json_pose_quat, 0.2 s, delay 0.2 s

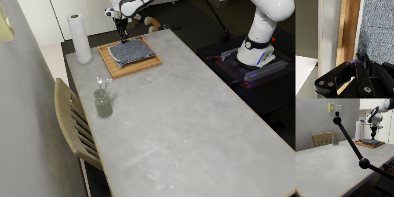R 612 -467 57, 0 0 -100, -10 100 0, 9. Camera 964 632 803, -28 -60 -75, -90 43 0
{"arm": {"position": [0.612, -0.467, 0.057], "rotation": [0.001, -0.049, 0.999, 0.000], "gripper": 0.009}}

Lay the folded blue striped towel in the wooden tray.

{"arm": {"position": [0.613, -0.466, 0.056], "rotation": [0.000, -0.051, 0.999, 0.003], "gripper": 0.000}}
